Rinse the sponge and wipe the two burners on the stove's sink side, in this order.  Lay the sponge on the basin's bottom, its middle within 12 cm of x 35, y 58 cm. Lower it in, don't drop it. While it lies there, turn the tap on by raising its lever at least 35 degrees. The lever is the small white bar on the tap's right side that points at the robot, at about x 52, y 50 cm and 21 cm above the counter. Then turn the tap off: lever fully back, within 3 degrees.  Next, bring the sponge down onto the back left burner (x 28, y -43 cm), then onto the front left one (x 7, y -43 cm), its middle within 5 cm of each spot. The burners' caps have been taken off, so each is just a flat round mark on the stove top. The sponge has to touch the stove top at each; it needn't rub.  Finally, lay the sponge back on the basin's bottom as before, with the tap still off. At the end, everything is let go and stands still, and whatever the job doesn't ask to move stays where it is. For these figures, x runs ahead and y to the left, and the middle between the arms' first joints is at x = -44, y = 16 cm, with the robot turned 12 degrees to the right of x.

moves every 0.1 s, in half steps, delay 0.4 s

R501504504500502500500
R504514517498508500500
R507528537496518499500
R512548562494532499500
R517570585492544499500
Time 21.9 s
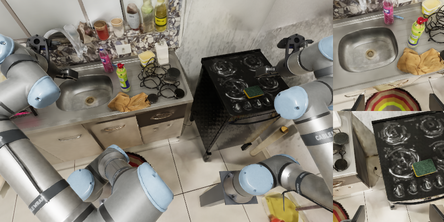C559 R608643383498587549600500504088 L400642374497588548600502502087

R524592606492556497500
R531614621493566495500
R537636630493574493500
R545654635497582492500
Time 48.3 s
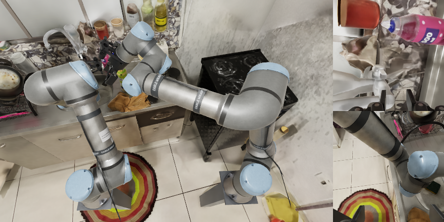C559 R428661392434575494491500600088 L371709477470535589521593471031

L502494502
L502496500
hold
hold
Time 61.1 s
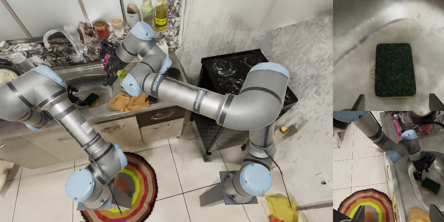C559 R428661392434575494491500600088 L350779440528585545586499448087

L512528518
L514536520
L515538522
L514534518502498500500
L514534520
L512536520
L513538522
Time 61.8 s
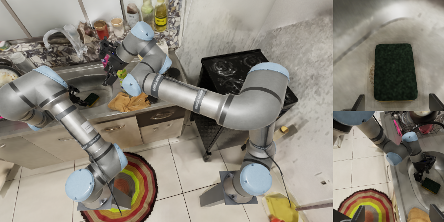C559 R428661392434575494491500600088 L351782442528585545585500448087

L513540522
L512532518
L510528515
L508524513
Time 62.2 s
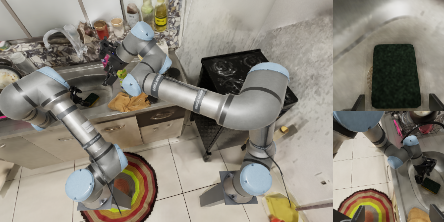C559 R428661392434575494491500600088 L353786444527585546586500448087

L507518511500500500460
L505512507500500500460
L503508504500500500460
L502504502
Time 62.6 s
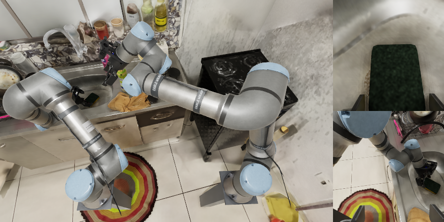C559 R428661392434575494491500600088 L354790446527585546586500449087

L500502502500500500460
L502502500498500500460
L502490500498500500460
L500480500498500500460
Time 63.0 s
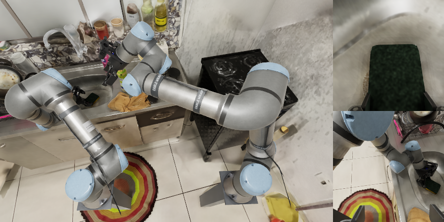C559 R428661392434575494491500600088 L355792447527584546586500449071

L500460498
L500442498
L501434496
L501434496
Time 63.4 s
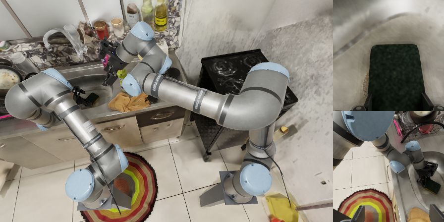C559 R428661392434575494491500600088 L355792448527585546586500449065

L501448496
L501460496
L498472498
L498482498
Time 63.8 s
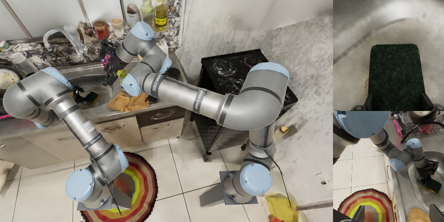C559 R428661392434575494491500600088 L355788447528585545586499449065

L498488500
L498492500
L498494500
L498494500
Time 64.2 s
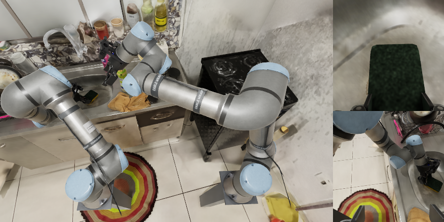C559 R428661392434575494491500600088 L355782447528585545586499448065

L498494500
L498496500
hold
hold
hold
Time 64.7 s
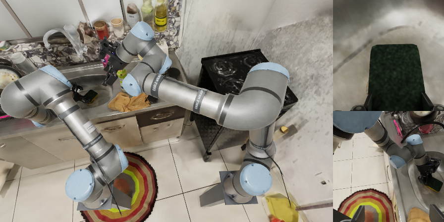C559 R428661392434575494491500600088 L355782447528585545586499448065

hold
L505474495500504500490
L509446489500508500490
L519408480500516500490
L526378471500520500490
L537356461500526500490
L547340452500530500490
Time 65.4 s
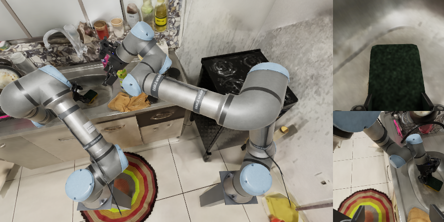C559 R428661392434575494491500600088 L355780447528585545586500448065

L556336441500534500490
L547374452500528500490
L553374446500528500490
L560376439500530500490
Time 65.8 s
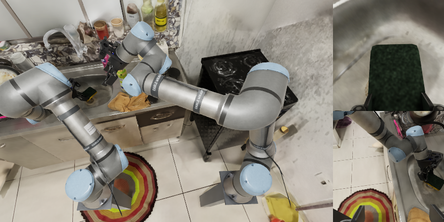C559 R428661392434575494491500600088 L358767444531585543581500442065

L570366428500534500490
L579358420500536500490
L563390436500528500490
L567388432500530500490
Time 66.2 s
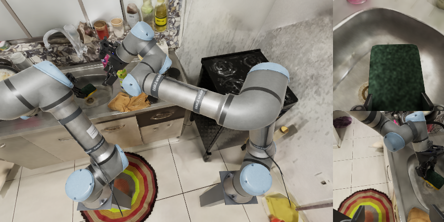C559 R428661392434575494491500600088 L364750437536585538573500432065

L570386428500530500490
L579374422500534500490
L584364414500538500490
L567394432500530500490
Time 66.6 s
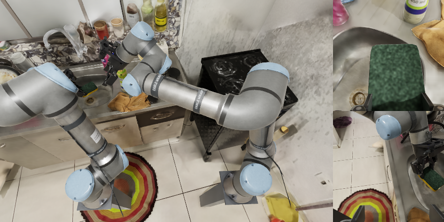C559 R428661392434575494491500600088 L372734429541585533563500423065

L570392430500530500490
L572386429500532500490
L577374421500534500490
L584362416500538500490
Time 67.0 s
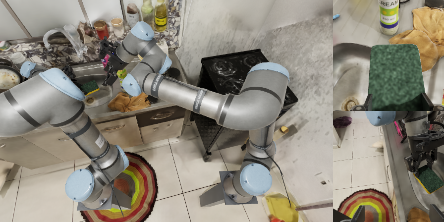C559 R428661392434575494491500600088 L381719420545585528552500415065

L565392434500530500490
L567388432500530500490
L568386430500530500490
L575376423500534500490
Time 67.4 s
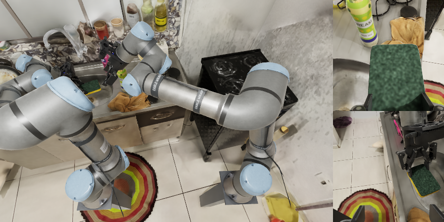C559 R428661392434575494491500600088 L389706411548585521541500409065

L575376423500534500490
L572380427500532500490
L563398436500528500490
L553412446500524500490
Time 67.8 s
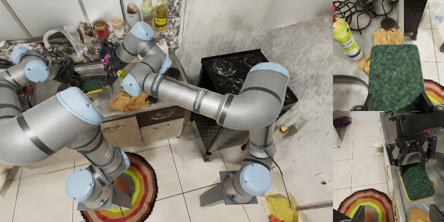C559 R428661392434575494491500600088 L397692403551585515528500404065

L537440463500516500490
L523462477500510500490
L512478487500506500490
L507490495
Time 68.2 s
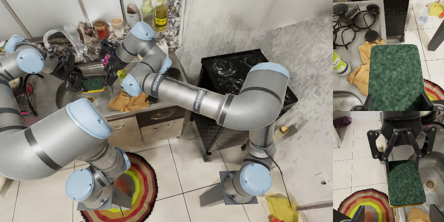C559 R428661392434575494491500600088 L406678394552585508515500401065

L502494498
hold
hold
hold
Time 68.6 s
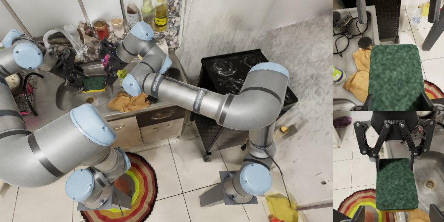C559 R428661392434575494491500600088 L409672390553585505510500401065

hold
hold
L510492501
L520480503
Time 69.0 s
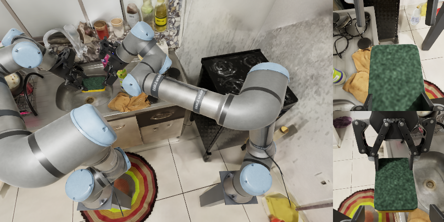C559 R428661392434575494491500600088 L410671390553585505509500400065

L532468504
L540456505
L542454503
L542454503500500498490
L538460503
L532464502
L524474501
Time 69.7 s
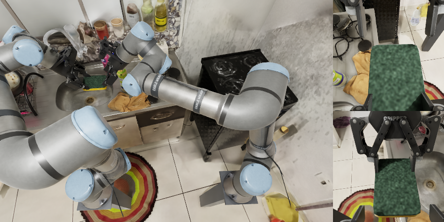C559 R428661392434575494491500600088 L413668390552585505509500400065

L516484500
L508490501
L504494501
L502496500
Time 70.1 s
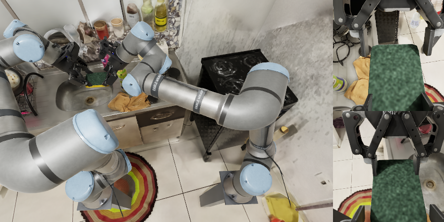C559 R428661392434575494491500600088 L417663391553585505509500400065

hold
hold
R500500500500500500460
R500500500500500500460
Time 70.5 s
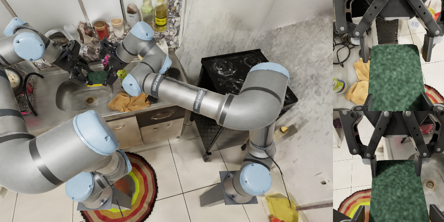C559 R428661392434575494491500600088 L418662391553585505509500400065

R500500500500500500460
hold
R500500500500500500460
R500500498500500500460
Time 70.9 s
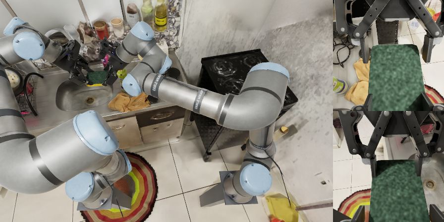C559 R428661392434575494491500600088 L419662391553585505509500400065

R500500498500500500460
R500500498500500500460 L500500500502500500522
L500500500502500500522
L496494499502500500522
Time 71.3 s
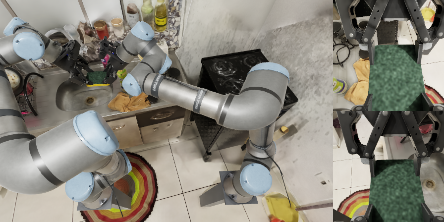C559 R429661392434575494491500600065 L419662391553585505509500400065

L492490499500500500522
L480472497500500500516
L468454496
L462446497
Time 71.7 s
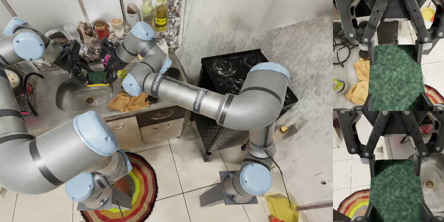C559 R429661392434575494491500600065 L419661391553585505509500400068

L460442497
L468452496
L474464497
L484478498
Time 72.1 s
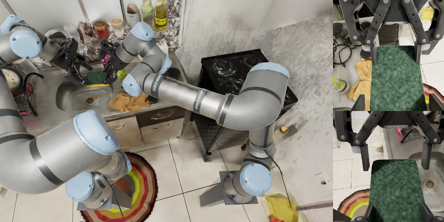C559 R429661392434575494491500600065 L417658391553585506509501400087

L490488499
L494496499
L496500499
L496502497
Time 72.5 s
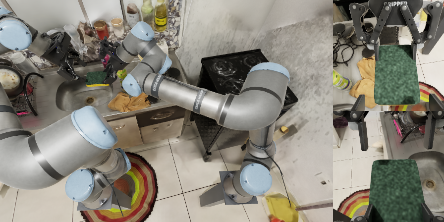C559 R429661392434575494491500600065 L413652391553585506509501400087

hold
hold
hold
hold
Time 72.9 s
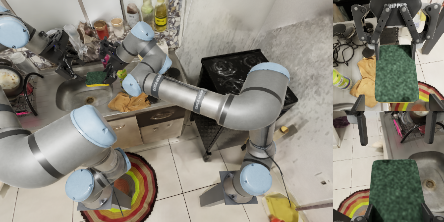C559 R429661392434575494491500600065 L412651391553585506509501400087

R506506515
R527520554500506500490
R560544613500512500490
R605574681500520500490
R661606747500530498490
R640592710500524498490
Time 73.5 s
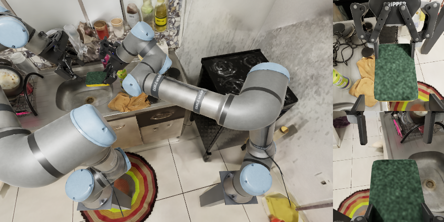C559 R429661392434575494491500600065 L412651390553585505509500400087

R692612747500530498490
R650586683500522498490
R711610723500530498490
R667586669500524500490
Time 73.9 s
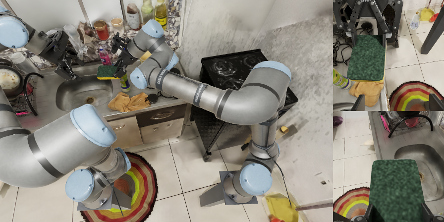C559 R437666407433575498497500600065 L412651390553585505509500400087

R741614711500532500490
R693590660498524500490
R648570616498518500490
R717594645498526500490
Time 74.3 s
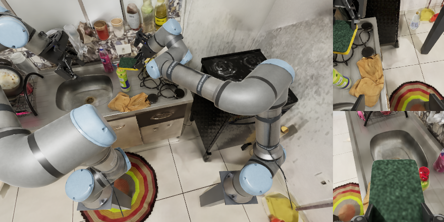C559 R457678433434575506508500600065 L412651390553585505509500400087

R673576611500520500490
R773612651500530500490
R723590616500524500490
R672570585500518500490
